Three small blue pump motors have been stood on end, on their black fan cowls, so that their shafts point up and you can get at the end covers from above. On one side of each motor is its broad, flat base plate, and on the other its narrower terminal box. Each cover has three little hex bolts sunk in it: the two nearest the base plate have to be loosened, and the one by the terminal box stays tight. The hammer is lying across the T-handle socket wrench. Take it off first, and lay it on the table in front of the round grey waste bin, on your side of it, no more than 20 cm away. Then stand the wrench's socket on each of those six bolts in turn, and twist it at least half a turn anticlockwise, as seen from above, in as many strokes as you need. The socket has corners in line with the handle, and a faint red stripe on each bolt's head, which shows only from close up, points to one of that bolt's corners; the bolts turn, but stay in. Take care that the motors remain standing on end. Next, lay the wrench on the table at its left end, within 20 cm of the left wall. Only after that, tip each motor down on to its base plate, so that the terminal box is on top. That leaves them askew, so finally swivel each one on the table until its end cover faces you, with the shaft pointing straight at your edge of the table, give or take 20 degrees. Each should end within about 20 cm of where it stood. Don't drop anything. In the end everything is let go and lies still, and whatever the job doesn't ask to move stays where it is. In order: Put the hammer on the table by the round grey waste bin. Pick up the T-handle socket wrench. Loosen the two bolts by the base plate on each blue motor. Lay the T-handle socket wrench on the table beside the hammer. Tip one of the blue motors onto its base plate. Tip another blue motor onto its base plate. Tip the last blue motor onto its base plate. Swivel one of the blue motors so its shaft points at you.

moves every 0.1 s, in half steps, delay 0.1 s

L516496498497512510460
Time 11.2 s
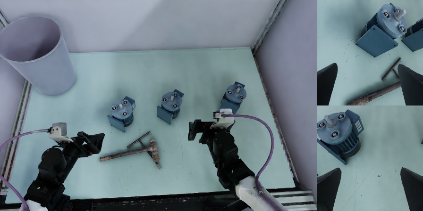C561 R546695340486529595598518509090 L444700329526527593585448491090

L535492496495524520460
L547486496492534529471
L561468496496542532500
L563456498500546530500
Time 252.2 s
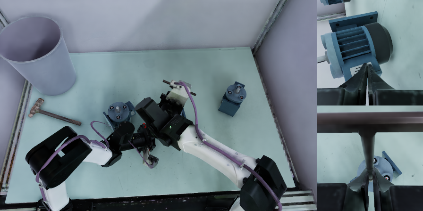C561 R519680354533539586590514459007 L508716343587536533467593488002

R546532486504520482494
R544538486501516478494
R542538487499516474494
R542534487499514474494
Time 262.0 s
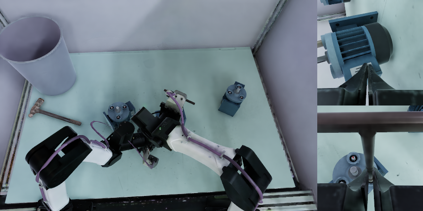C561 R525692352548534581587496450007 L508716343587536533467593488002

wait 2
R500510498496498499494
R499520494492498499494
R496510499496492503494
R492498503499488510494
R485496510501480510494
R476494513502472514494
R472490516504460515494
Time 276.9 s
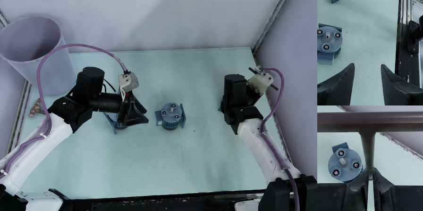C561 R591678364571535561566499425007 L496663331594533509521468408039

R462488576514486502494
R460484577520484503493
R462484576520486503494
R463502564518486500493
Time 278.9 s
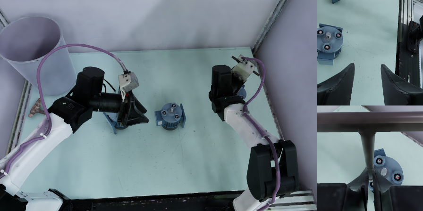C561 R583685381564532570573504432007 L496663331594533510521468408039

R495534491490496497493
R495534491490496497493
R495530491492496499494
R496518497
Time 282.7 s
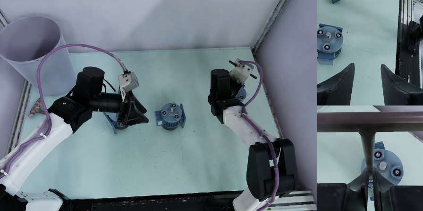C561 R582690380562534570575500434007 L496663331594533510521468408039

hold
hold
hold
R502500500
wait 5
R502504500
R500510500498500500493
R500514500
R500518500494500499493
R500522502494500499493
R500526502492500499494
R500530502492500499494
R500534502490500499493
R498538502490500499493
R498542502488500498493
R497546504488500498494
R497550504486500498493
R497552504486500498494
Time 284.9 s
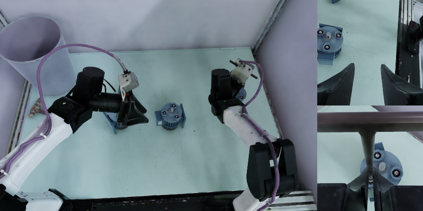C561 R583691380563534570574500433007 L496663331594533510521468408039

R497552504486500498493
R498550502486500498493
R498550502486500498493
R498550502486500498494
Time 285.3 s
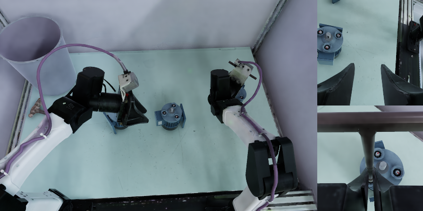C561 R583692380563535570574499433007 L496663331594533510521468408039

R500548502486500498493
R500500500500500500494
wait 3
R499516496494498499493
R499532490488498498494
R494508497496490501493
R490484503504482503493
R487480508504470503494
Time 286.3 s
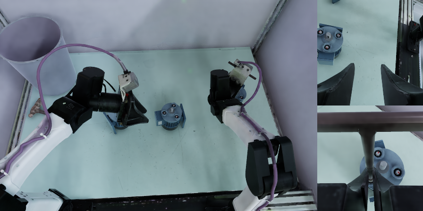C561 R583693380561536571576499435007 L496663331594533510521468408039

R482480516506462501494
R482486518504452499494
R480498516503444496494
R478500513503440496494
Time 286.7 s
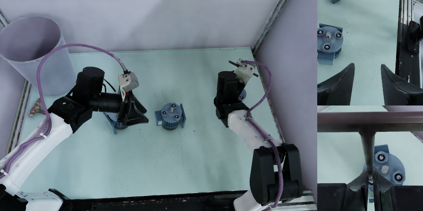C561 R583690381548535581586501449007 L496663331594533510521468408039

R474494513504438497494
R470480516508436497494
R468476514510434497493
R468476512511434495494
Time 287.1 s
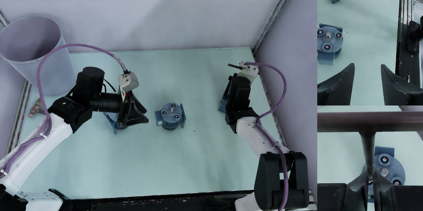C561 R583690381527534590596501471007 L496663331594533510521468408039

R466476510511434495493
R464498511504434497493
R462518511496432497494
R463524505494432497493
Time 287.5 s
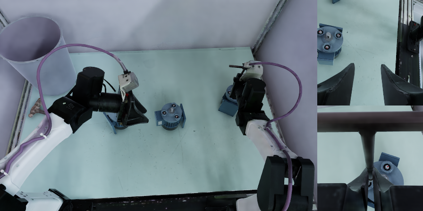C561 R583688381504532595600501496007 L496663331594533510521468408039

R465524504494432499494
R466524502494432499493
R466520502496432501493
R466512502498432502494
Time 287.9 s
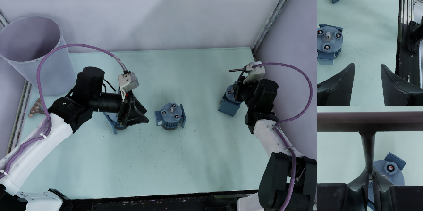C561 R582690380480534592598500521007 L496663331594533510521468408039

R466510500497432504493
R466512496496432503493
R467516490495432505494
R466518483493432507493
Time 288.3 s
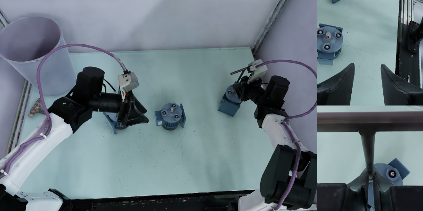C561 R582689381458534584589499545007 L496663331594533510521468408039

R464522479493432509494
R465520475491432511493
R465520471490432513494
R467516472490438515493
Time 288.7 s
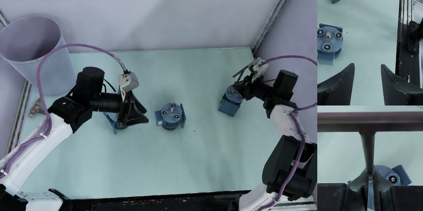C561 R581690380438535570575499567007 L496663331594533510521468408039

R470514470490444517493
R468514470489450519494
R468510470489454521494
R469508472489460521494
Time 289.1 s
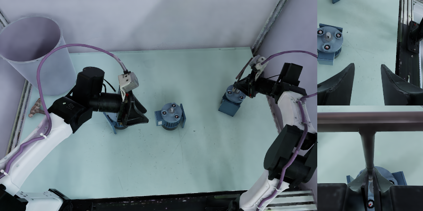C561 R581689380425536556559498581007 L496663331594533510521468408039

R471504474489464523494
R475504479491470523493
R476502485491476523494
R478502487491482523493
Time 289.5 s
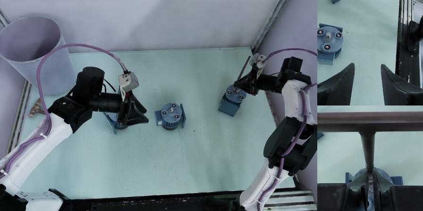C561 R581689381419537546548497587007 L496663331594533510521468408039

R479500491491488523493
R475496489491502525494
R472496486488514527494
R470470482495512524493
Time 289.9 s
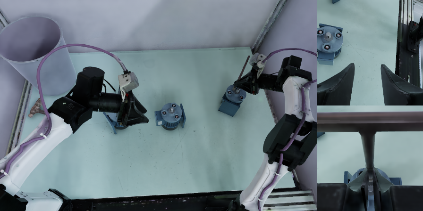C561 R581690381419535546548497587007 L496663331594533510521468408039

R472440480502508516494
R475418489511500509494
R472412482515496506494
R471438472505504509494
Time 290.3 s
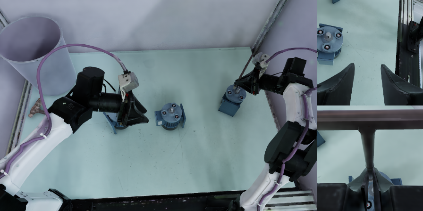C561 R581681379421532552553493584007 L496663331594533510521468408039

R474466466497512510494
R477494463488522513494
R482504469487528510493
R487504476487532510494
